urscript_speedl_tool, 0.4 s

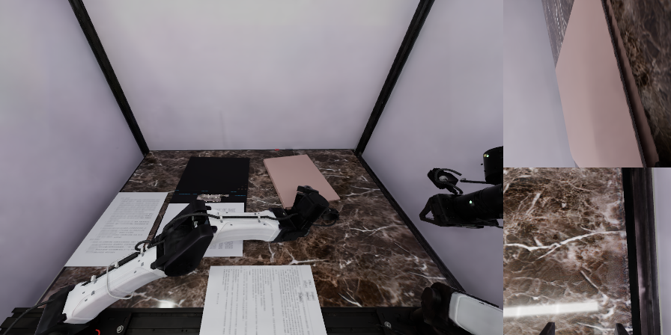R 468 414 286, 3 91 41, 100 0 -9, 38. L 193 530 452, 34 35 87, -15 94 -32, 84. Camera 582, -1 64 76, 100 1 0

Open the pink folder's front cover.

speedl(in_tool([0.000, 0.000, 0.000, 0.00, 0.00, 0.00]), a=5) # right
rq_move(154) # right
speedl(in_tool([-0.034, 0.004, 0.020, -0.04, -0.05, 0.02]), a=5) # left
rq_move(29) # left
